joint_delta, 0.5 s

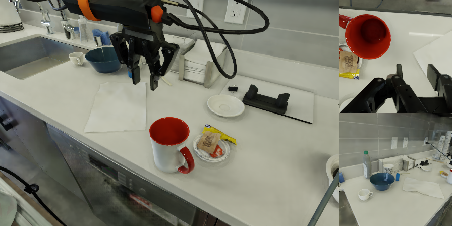R joints -8 -24 -22 -148 -7 125 -28, 350 -196 192, 1 5 -100, -7 100 5, 42. Camera 66 -427 399, 67 40 -63, 51 -86 0

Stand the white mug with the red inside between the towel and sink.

R473516477455460570480500
